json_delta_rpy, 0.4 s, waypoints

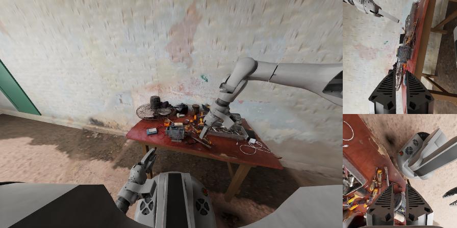R 240 -182 163, 19 17 -97, -67 74 0, 43. L 156 130 91, 95 -31 0, -6 -17 -98, 36. Base. Camera -244 23 561, 89 0 -46, 1 -100 0

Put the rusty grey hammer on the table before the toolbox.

{"right": {"position": {"x": -0.2, "y": 0.1, "z": 0.1}}, "left": {"position": {"x": 0.2, "y": 0.0, "z": -0.1}, "rotation": {"roll": -0.1, "pitch": 0.0, "yaw": 0.0}}, "base": {"forward": 20.1, "left": 0.0, "turn_left": 0.0}}
